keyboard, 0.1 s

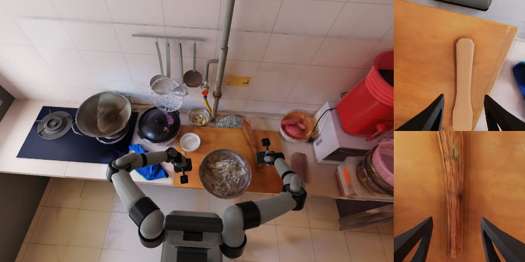R 418 1236 524, -4 90 42, 100 1 8, 57. L -63 1246 442, -1 100 1, -99 -1 -13, 45. Camera 1343, 1 87 49, 100 -2 0

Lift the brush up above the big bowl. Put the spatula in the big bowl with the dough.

-
